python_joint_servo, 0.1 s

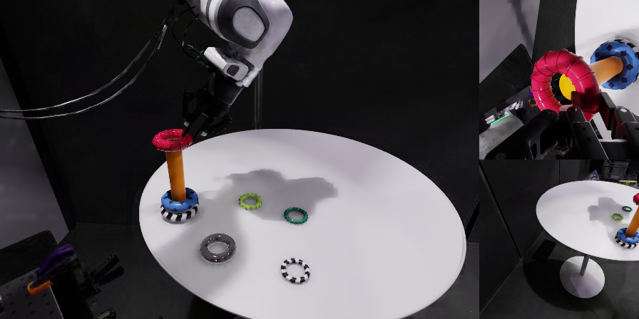R joints -6 24 2 -97 18 87 117, 513 49 224, -50 34 -79, 65 -45 -61, 25. Camera 178 -483 491, 60 64 -48, 73 -69 -1
arm.servo_j([-0.098, 0.422, 0.032, -1.688, 0.314, 1.526, 2.043])
arm.gripper.move(0.025)

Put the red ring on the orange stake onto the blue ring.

arm.servo_j([-0.097, 0.428, 0.031, -1.704, 0.313, 1.555, 2.037])
arm.gripper.move(0.014)
